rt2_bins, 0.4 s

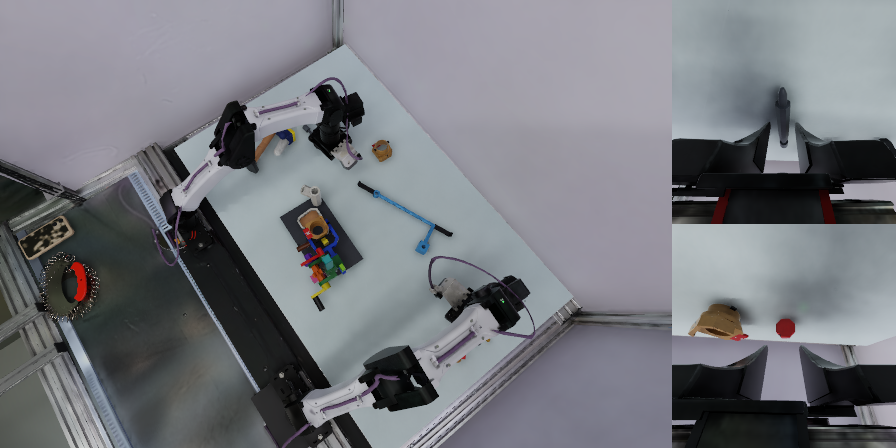R 497 -429 61, 5 -25 -97, 98 18 0, 51. L 488 281 19, 1 1 -100, -99 -13 -1, 39. Camera 217 -169 955, 15 21 -97, 81 -59 0

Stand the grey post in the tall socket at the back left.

0 128 128 128 128 128 128 98 128 128 128 128 128 128 140
